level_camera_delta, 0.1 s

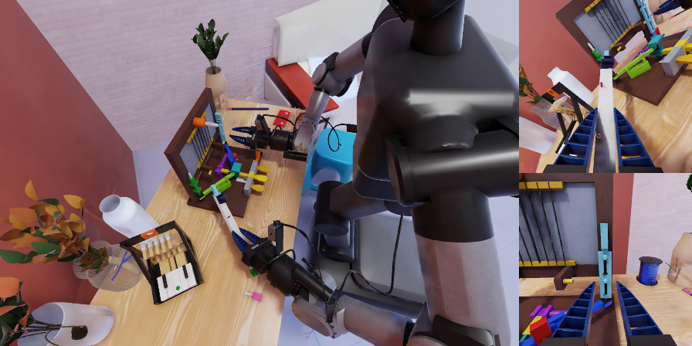R -114 660 654, -97 -1 23, 23 0 97, 34. L -74 670 226, -74 15 66, 60 60 54, 26. Camera 796, -1 83 56, 100 1 0

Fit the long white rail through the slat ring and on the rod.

R500500500500500500499 L465489560493517517474
